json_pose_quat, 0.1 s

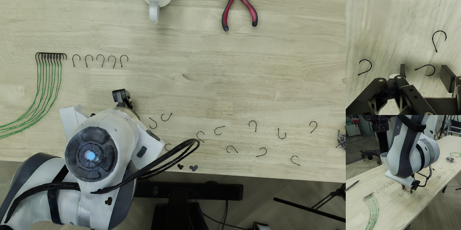R 529 99 11, -1 0 -100, 98 20 -1, 54. Camera 645 -10 751, -15 2 -99, 1 -100 -2
{"arm": {"position": [0.529, 0.099, 0.011], "rotation": [0.001, -0.632, -0.775, 0.003], "gripper": 0.054}}

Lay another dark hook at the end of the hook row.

{"arm": {"position": [0.530, 0.100, 0.012], "rotation": [0.001, -0.633, -0.774, 0.002]}}
